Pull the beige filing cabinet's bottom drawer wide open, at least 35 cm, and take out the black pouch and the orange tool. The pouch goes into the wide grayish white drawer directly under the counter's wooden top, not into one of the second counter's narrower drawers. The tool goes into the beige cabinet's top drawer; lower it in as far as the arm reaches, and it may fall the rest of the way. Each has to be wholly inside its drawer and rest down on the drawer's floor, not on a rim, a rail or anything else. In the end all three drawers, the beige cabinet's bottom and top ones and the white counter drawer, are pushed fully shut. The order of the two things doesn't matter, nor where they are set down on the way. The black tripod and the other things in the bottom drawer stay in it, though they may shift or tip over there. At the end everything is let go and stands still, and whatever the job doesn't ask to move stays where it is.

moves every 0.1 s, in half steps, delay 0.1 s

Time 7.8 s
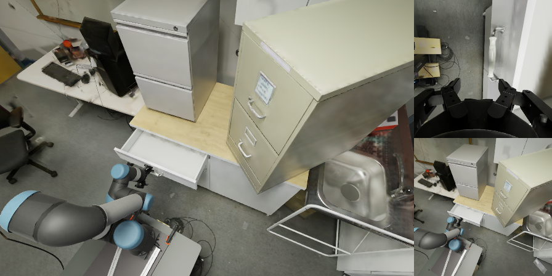C556 R415783365529592525537465586071

R627402496497530488500
R631406503501532490500
R636414509503532494500
R638416509504532496500
R639416514506530499500
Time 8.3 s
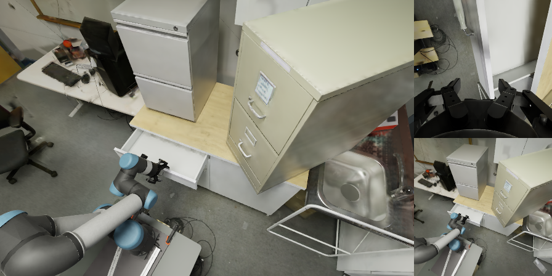C556 R444764365539591515555464575071

R637418515506530499500
R639420516508526501500
R639422514508524501500
R639422514510522501500
R639422514510522501500
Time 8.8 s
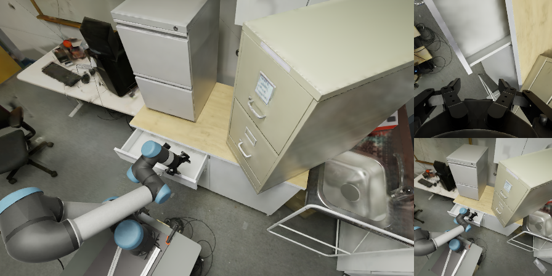C556 R474747368541590512569460561071

R639424514510520503500
R639424514510518503500
R641424514512516501500
R642426512512514501500
R642426510512512501500
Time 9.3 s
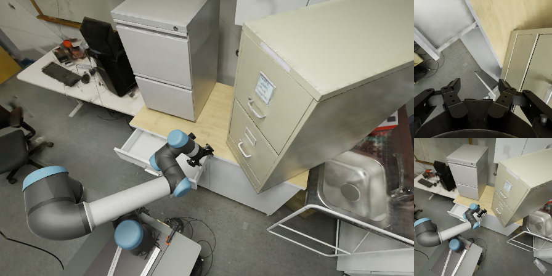C556 R505731371541590514577458547071

R642426510512512501500
R635442513512510499500
R631460517510510499500
R597494517506506499500
R567514516
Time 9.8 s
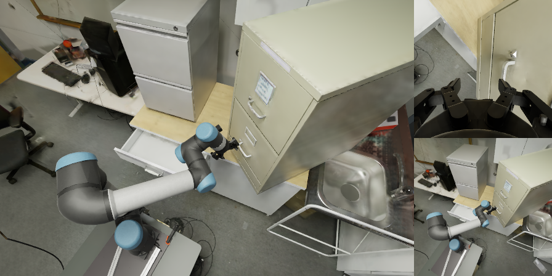C556 R534721375541589518581455538071

R529518507
R516504502
R506494497
R506494499
R506494499
R506494499
R504496498
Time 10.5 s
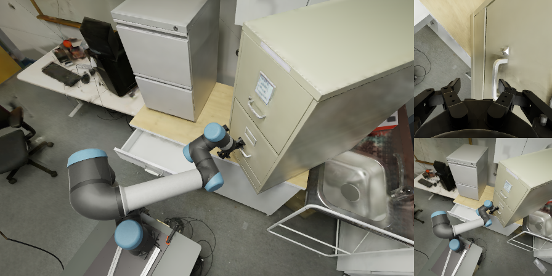C556 R536723376541589519581455538071

R502496498
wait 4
R510510503
R519522506
R523534509
R519540508
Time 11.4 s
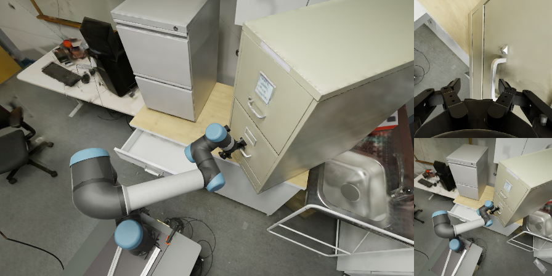C556 R540726377542589519581454538071

R504530502
R492520497
R481510492
R479506490
R471504487498500502500
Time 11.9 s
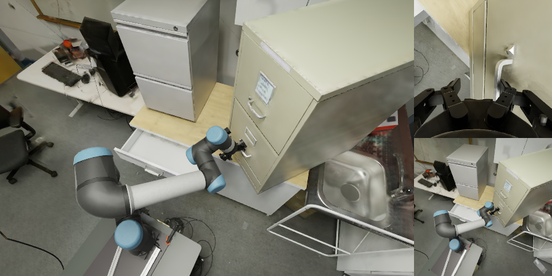C556 R538729376542589519581454538071

R464504482
R454504477496500504500
R447504474496502504500
R437504469494502503500
R429506466494502501500
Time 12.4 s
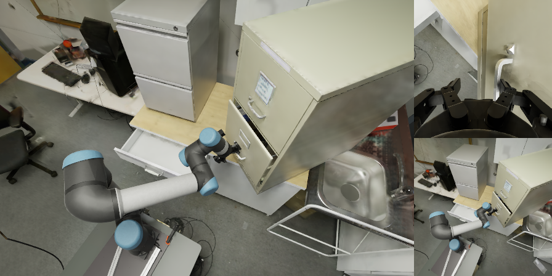C556 R528728371541590516582456538071

R418506461492502501500
R412506460492502503500
R402504455492504503500
R397504452492504503500
R393504450492504501500
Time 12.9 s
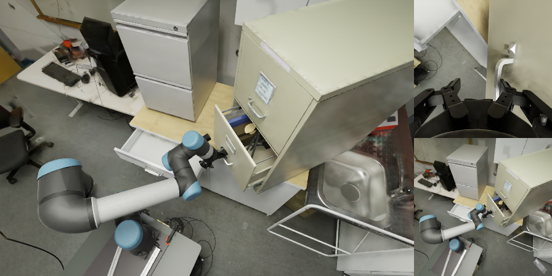C556 R510728362541591511583459538071

R393506450490502501500
R393506450492502501500
R393506450492502503500
R393504450492502503500
R393504450492502501500
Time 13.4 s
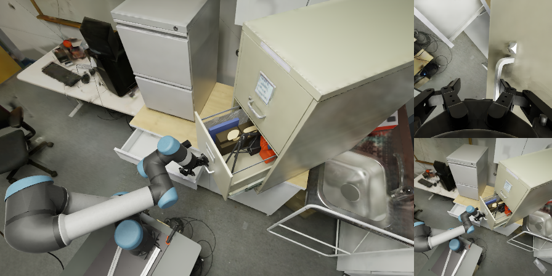C556 R487728351540591504584461539071

R393506450492502499500
R393506450492502499500
R393506450492502501500
R393506450492502501500
R397506452492502499500
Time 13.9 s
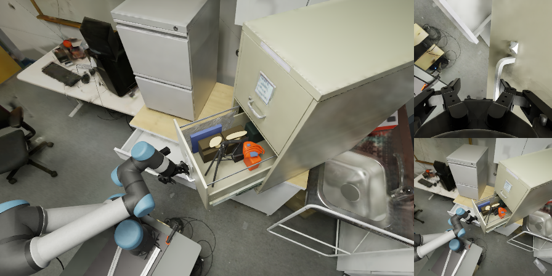C556 R462728339541591498584463539071

R399506452492502499500
R410506458494502499500
R418506463494502499500
R437506471
R447506474
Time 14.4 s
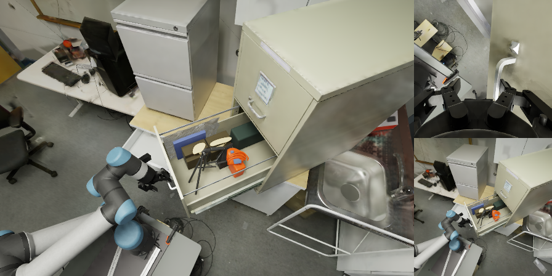C556 R445728331543590493584463539071

R466506484
R473506487498500502500
R487506494
R492506497
R496506500
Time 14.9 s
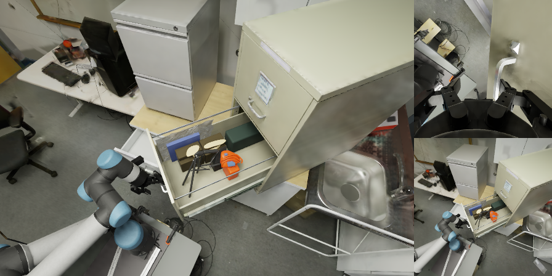C556 R440728329543590493584463539071

R496504500
R496504500
R498504500
R498506500
R498506500
R498504500
R496504500
R496504500
R498504500
R498504500
R498504500
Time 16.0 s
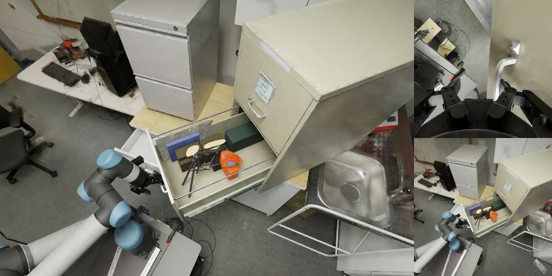C556 R440728329542590493584463539071

R494484503
R489464505
R472418499498494500500
R461388490498490498500
R460356481496484498500
R468352478496484500500
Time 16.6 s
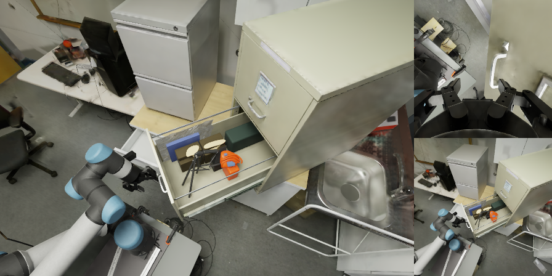C556 R434710327543590494582464544071

R486344482496486502500
R499344488498490502500
R527346497498496504500
R544350503498502504500
R583374515497510510500
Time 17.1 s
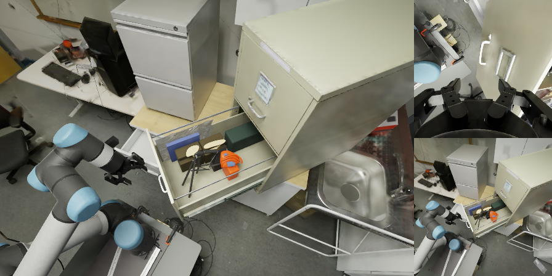C556 R435675325541591494580467550071

R606394524497514512500
R635434533496514518500
R643456536498512520500
R653490539500510522500
R653504537502508522500
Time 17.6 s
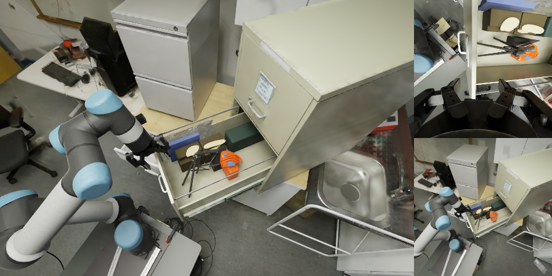C556 R463660332528595489588479543071

R651524537504504521500
R649534535504502521500
R647546535506500519500
R647552535508500519500
R645558532510498517500
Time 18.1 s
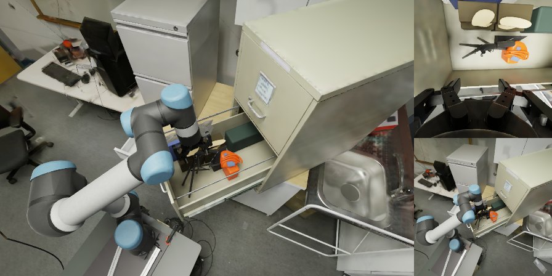C556 R500670341510599493591494541071

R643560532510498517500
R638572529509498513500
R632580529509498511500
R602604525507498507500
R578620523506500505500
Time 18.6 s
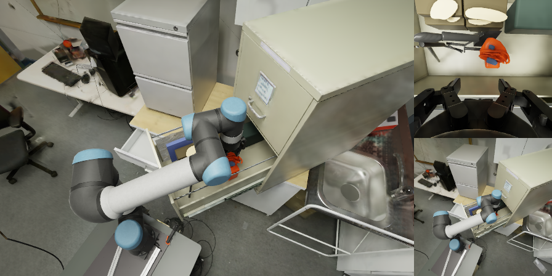C556 R526686347501600499591500542071

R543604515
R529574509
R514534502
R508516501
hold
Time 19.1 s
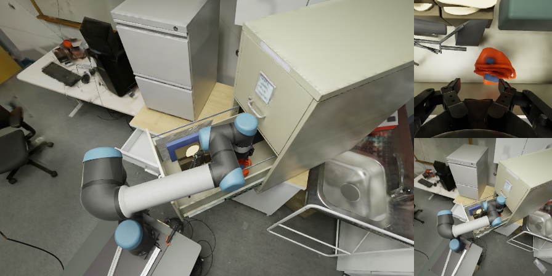C556 R532701350500600500591500542071

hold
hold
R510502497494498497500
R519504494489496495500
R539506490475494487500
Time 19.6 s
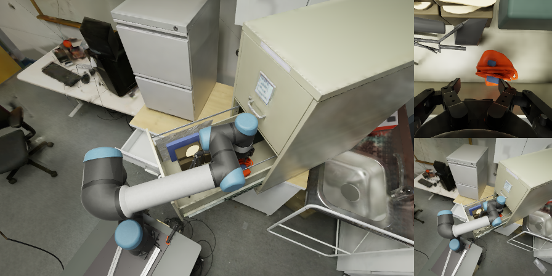C556 R534702349502600495590500543071

R552506488468494482500
R549504489470494485500
R535502492479496490500
R517500496491498495500
R508500499
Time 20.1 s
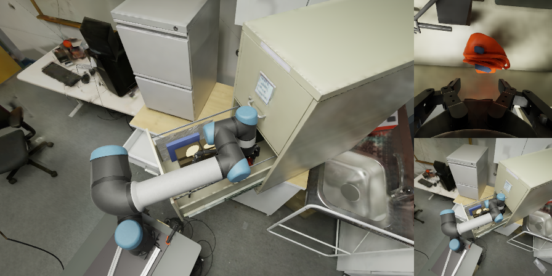C556 R542703347511597479589500546071

hold
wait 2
R504516498500498500500
R508534497502496500500
R515558494502494500500
R519566490502494502500
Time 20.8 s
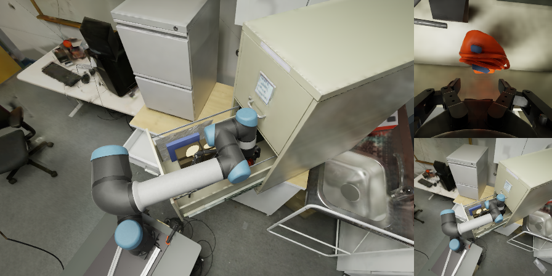C556 R543708346511597480588500548071

R519566490
R517562490
R511554491
R509550489
R507542491
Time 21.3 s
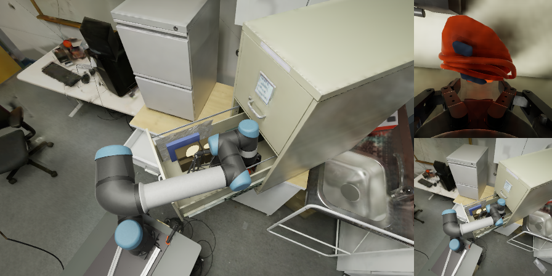C556 R547721345511597480587500549071

R505538491
R503522492
R501512494
R500504498
hold
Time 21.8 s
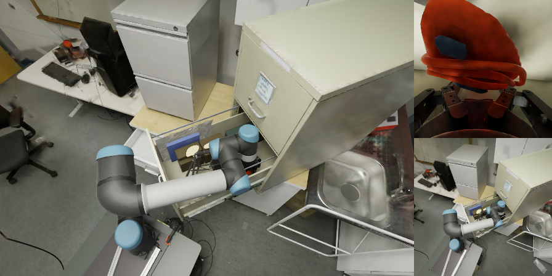C556 R547726344511597480587500549071

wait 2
R500500498500500500460
R500498498500500500460
R500498498500500500460
R500498500500500500460
R500498500500500500460
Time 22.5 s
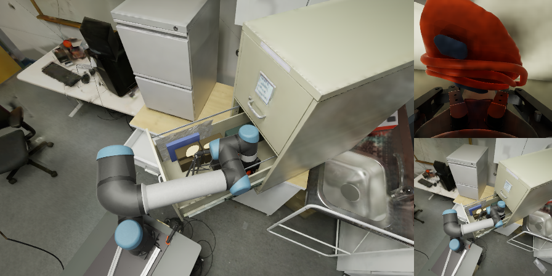C556 R547726343511597480587501549053

R500498500500500500460
R496482504
R493466509
R482430514
R474404517
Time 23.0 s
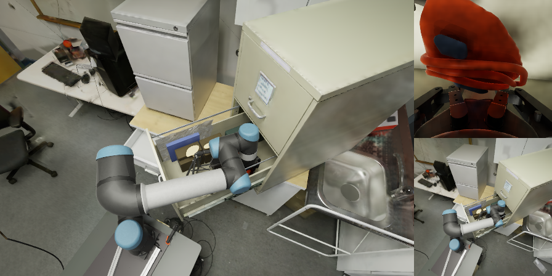C556 R546721344510597480587501549053

R462378516
R456370515
R450358513
R448352512
R450348517
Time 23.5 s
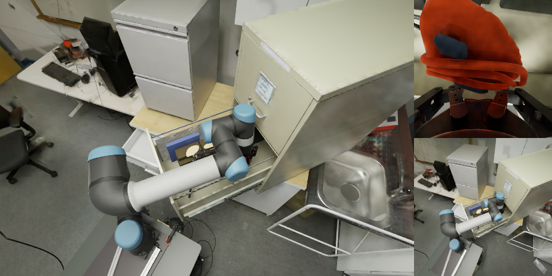C556 R537694347510597480587502549053

R451348523502500496490
R435368543509508495490
R419388561517514494490
R397418579523520493490
R390426586525522491490
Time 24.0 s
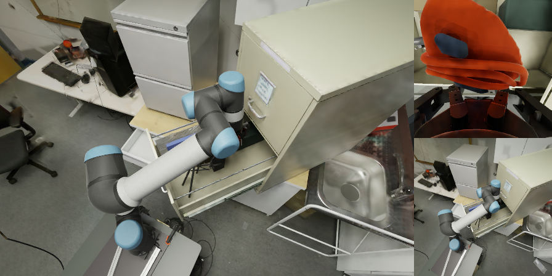C556 R522667357511598487590495543053

R381440589525522493490
R381444589525522495490
R377454591522518498490
R375460591522518498490
R373478590516516502490
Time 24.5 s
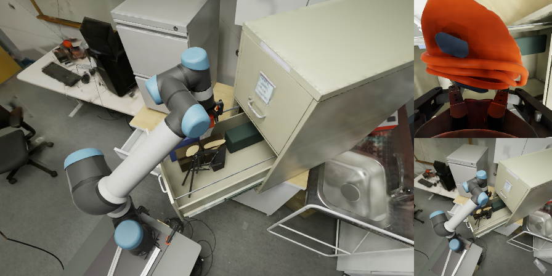C556 R493656379513599503596487524053

R373490590512514501490
R375514589506512503490
R376528587502510502490
R380548581498510504490
R380554581494508503490
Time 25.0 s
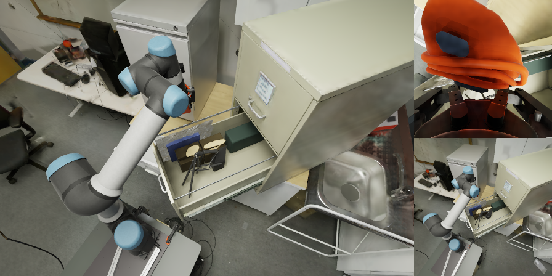C556 R468660397510599505598489515053

R385566578492508503490
R387568576492508501490
R389574574492508499490
R389576574492508499490
R389578572490508497490
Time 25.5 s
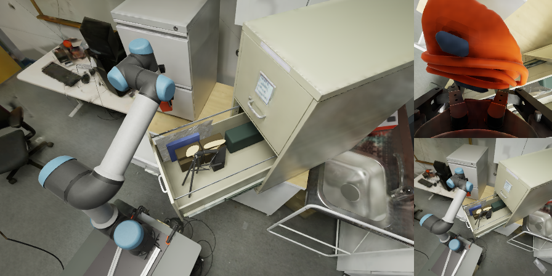C556 R442677414509600497599491510053

R392580570492508497490
R392582570492510495490
R393584571494510497490
R393586571494512497490
R395586571494512497490
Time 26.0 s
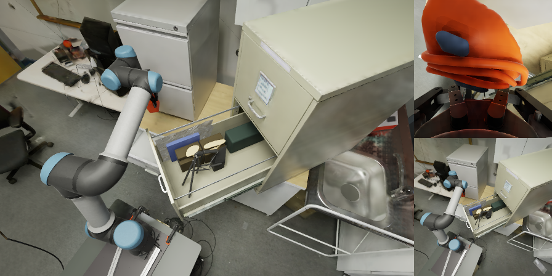C556 R419696429510599490599490502053

R395586571494516497490
R397586571496516500490
R401588573496518502490
R403592576495520506490
R407594578493524511490
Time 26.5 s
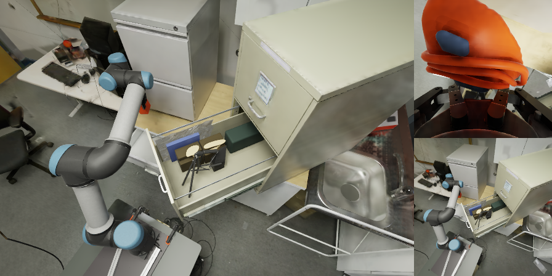C556 R394719447507598482599491487053

R411596579492528517490
R433604563492524517490
R452614547494520515490
R477618522497508508490
R489618511
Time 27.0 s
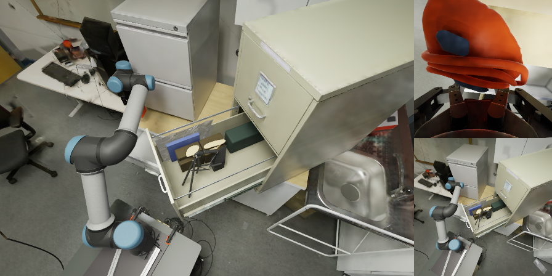C556 R383742458493597477596500473053

R498592500
R498568500
R498530502
R498514502
hold
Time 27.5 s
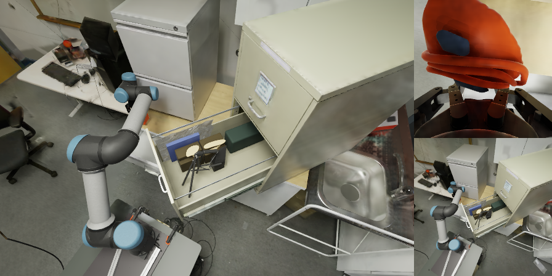C556 R383756458494597477596500473053

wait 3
R498506502504500498490
R500516502506500499490
R500522500508500497490
R500520500508500499490
R500510500506500499490
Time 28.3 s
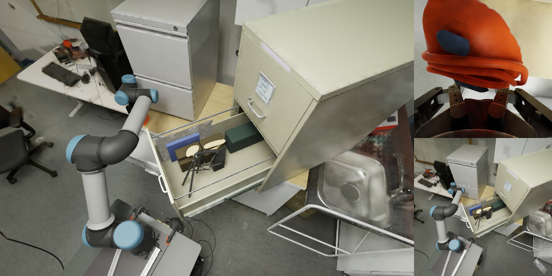C556 R383760458495598481596500473053

hold
R500500500
R500500500500500500490
hold
hold
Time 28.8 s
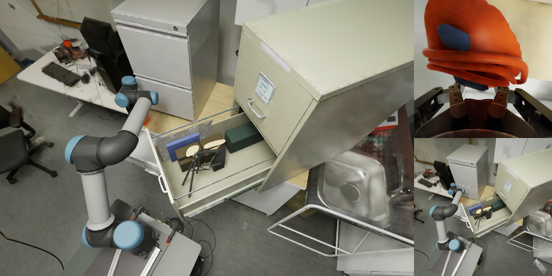C556 R383761458495598481596500473053

hold
hold
R500498500500500500514
R500498500500500500514
R500498500500500500514
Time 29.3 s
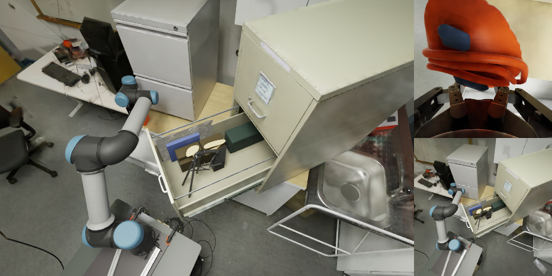C556 R383761458495598481596500473059

R500498500500500500508
R498480496
R499462494
R497420490
R495392487
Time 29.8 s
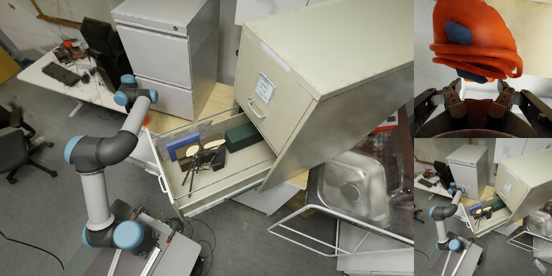C556 R383752457495598481596500473067

R502364482500500496500
R511356477501498494500
R545366459502498484500
R571384440505496476500
R597400426505500476500
